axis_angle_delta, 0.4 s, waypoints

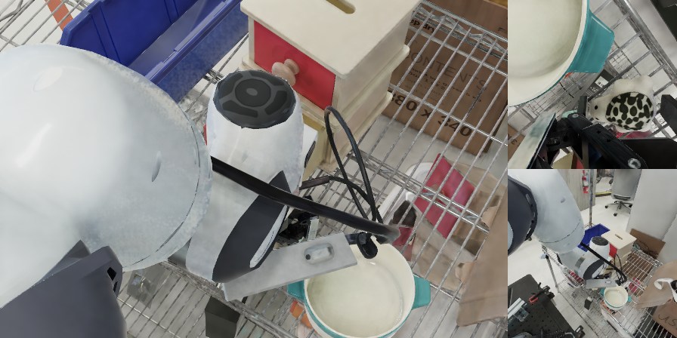R 579 12 6, -1 -1 -100, -81 59 0, 76. Camera 275 -207 910, 39 28 -88, 59 -81 0

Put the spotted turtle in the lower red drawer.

position: 0.1 -0.1 0.1; rotation: 0.96 0.27 0.04 0.3; gripper: 1.7
